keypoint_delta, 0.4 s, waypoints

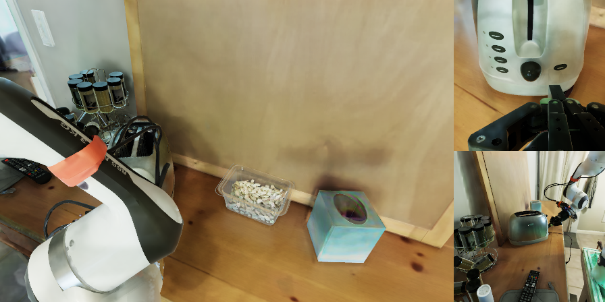R -162 495 379, -17 47 87, 98 3 18, 0. Camera 549, 3 59 81, 100 -5 0

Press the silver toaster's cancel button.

R503495516507499502507498501
